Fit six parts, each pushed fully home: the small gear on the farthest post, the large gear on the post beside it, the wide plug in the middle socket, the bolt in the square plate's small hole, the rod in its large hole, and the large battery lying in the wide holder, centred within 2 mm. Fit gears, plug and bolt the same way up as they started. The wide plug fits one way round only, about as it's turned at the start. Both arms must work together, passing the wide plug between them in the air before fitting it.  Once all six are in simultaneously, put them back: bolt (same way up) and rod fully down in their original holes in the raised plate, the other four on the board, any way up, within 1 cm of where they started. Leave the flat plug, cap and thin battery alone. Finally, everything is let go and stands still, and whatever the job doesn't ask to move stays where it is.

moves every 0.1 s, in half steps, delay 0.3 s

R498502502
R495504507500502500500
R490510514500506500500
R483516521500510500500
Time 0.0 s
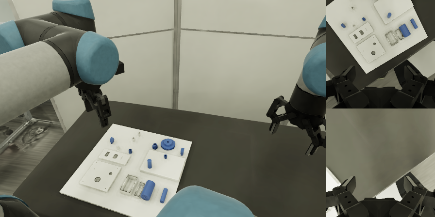C536 R583600348498600498561500420085 L457598369500600499563500422085

R476524528500512500500
R469530533498514500500
R461536536498516500500
R452542540498520500500
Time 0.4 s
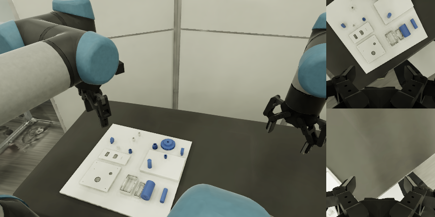C536 R581602351499600499556500417085 L457598369500600499563500422085

R444546541500522500500
R436552543498524500500
R428556542498524500500
R419560539498526498500
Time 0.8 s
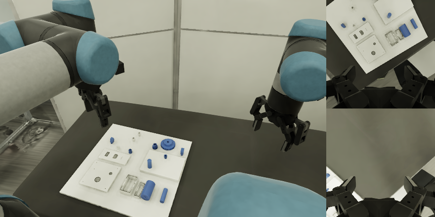C536 R574608358499600499548500412085 L457598369500600499563500422085

R411562536500528498500
R404566531498528498500
R399568524498528500500
R395572517498528500500
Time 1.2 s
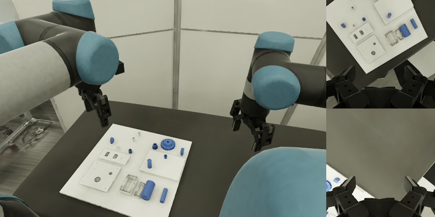C536 R561617366500600499533499406085 L457598369500600499563500422085

R390572509500530500500
R389574501500530500500
R388572493498530500500
R390572485498528500500
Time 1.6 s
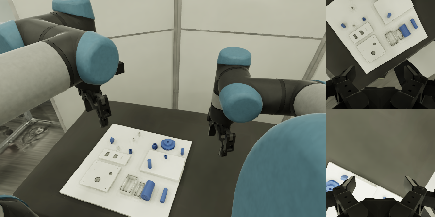C536 R543628371500600500515500401085 L457598369500600499563500422085

R391570479498526498500
R396568472500526498500
R404564469498524500500
R411562463498524500500
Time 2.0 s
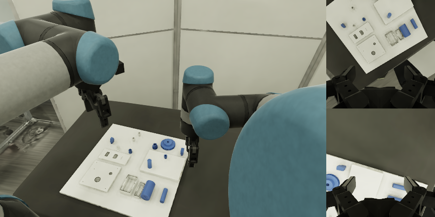C536 R523640371500600500496500400085 L457598369500600499563500422085

R419558462498520500500
R427554459500518498500
R439546461498516500500
R450540463498514498500
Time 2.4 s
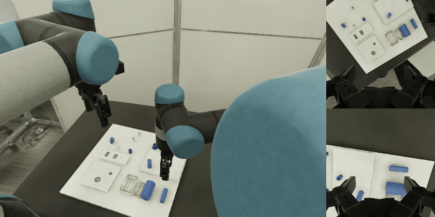C536 R505651366500600500481500402085 L457598369500600499563500422085

R461534470498512500500
R472526474500508498500
R483518482
R494510489
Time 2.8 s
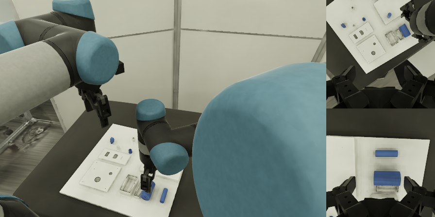C536 R494658361500600500471500404085 L457598369500600499563500422085

R499508492
R501506494
R501506494
R503504495
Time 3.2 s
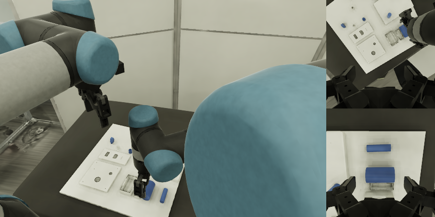C536 R491660359500600501468501405085 L457598369500600499563500422085

R503504495
R501504496
R502502498
hold
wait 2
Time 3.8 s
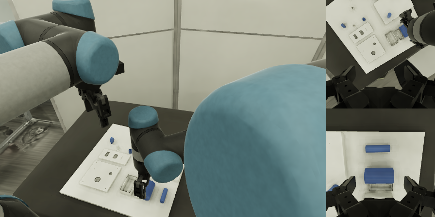C536 R491661358500600500468500405085 L457598369500600499563500422085

hold
R498506502500500500492
R497512505500498502492
R499514504500498502494
R498512502
R500510500
R500508500
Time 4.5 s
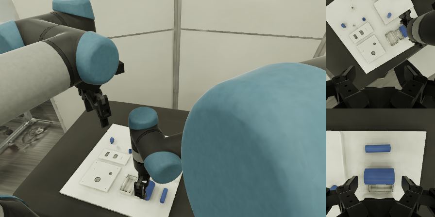C536 R491662358500600500469500405077 L457598369500600499563500422085

hold
hold
hold
hold
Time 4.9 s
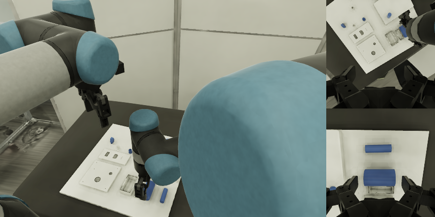C536 R491664358500600500469500405077 L457598369500600499563500422085

R498500500500502500460
R498500500500502500460
R500500500500500500460
R500500502500498500460
R500498500500500500460
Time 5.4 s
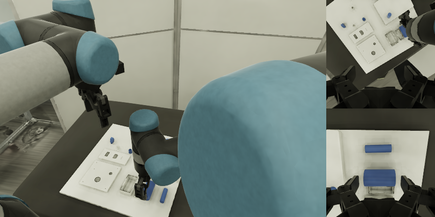C536 R491664358500600500469500405059 L457598369500600499563500422085

R500498500500500500460
R500498500500502500460
hold
hold
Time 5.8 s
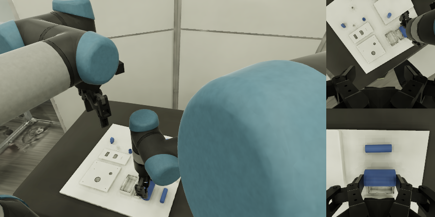C536 R491664358500600500469500405055 L457598369500600499563500422085

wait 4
L490492502
L482484503
L476478504
R500496500 L477478506
L475478506
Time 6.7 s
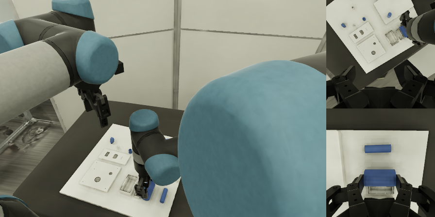C536 R491664358500600500469500405055 L456597369500600499563500422085

L475476508
L475476506
L477476506
R498498500 L477476506
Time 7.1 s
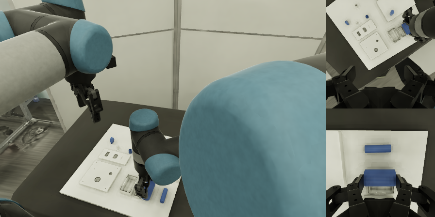C536 R491663358500600500469500405055 L451594370500600499563500422085

R498498500 L477476508
R500496500 L475476508
L475476506
R500496500 L475476506
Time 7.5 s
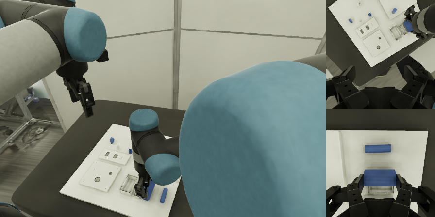C536 R490663358500600500468500405055 L447589371500600499563500422085

L475476506
R500496500 L475476508
L475476506
L483482505
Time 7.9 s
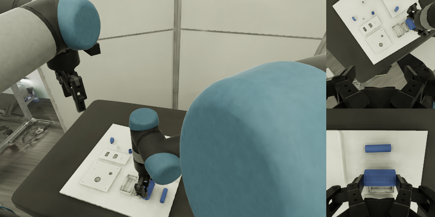C536 R491663358500600500469500405055 L443586372500600499563499422085

R477464508 L455458509
R456430517500502500490 L426432516
R460438514 L433440515
R483476505 L471474507
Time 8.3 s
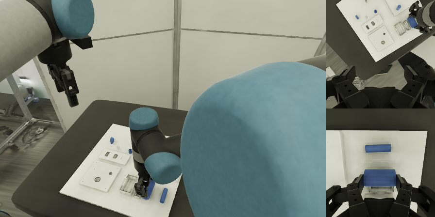C536 R490661359500600500468500405055 L438582373500600499563499422085

hold
hold
hold
R477508508
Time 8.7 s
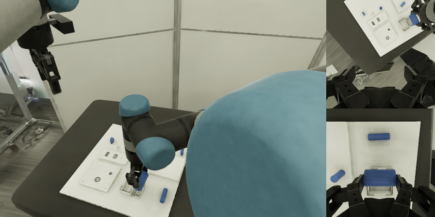C536 R485653361499600500468500405055 L430574374500600499563499422085

R435520524
R416526531
R444520519
R483510505
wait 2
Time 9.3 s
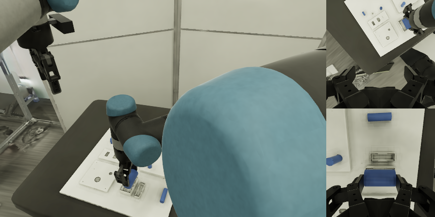C536 R475656364499600500468500405055 L430574374500600499563500422085

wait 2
R502504498
R504506497
R502508498
R502508500
R502508500
R502506500
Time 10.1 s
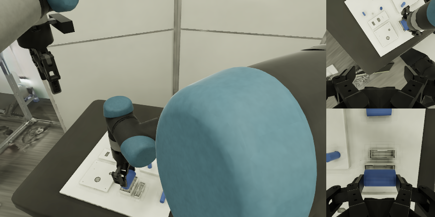C536 R474657365499600500468500405055 L430574374500600499563500422085

R502506500
R502506500
R502506500
R502506500
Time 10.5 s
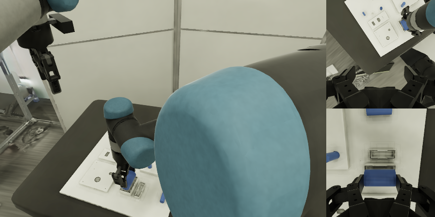C536 R474658365499600500468500405055 L430574374500600499563500422085

R502508500
R502508498
R502510500
R504510499
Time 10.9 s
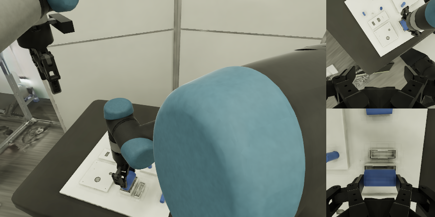C536 R474659365499600500468500405055 L430574374500600499563500422085

R504510499
R504508497
R502506500
R502506500
